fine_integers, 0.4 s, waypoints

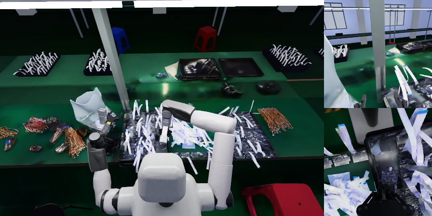R 395 -16 143, -13 5 -99, 22 97 2, 5. L 572 330 200, 94 -24 -24, -26 -97 -3, 70. Camera -99 20 1077, 63 -2 -78, -3 -100 0
39525,-1616,14296,-3344,-29874,-559,550,57196,33036,20032,23529,-3376,18417,7040

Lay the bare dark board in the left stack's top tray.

38107,-96,11334,-1408,-30034,-379,0,57196,33036,20032,23529,-3376,18417,7040
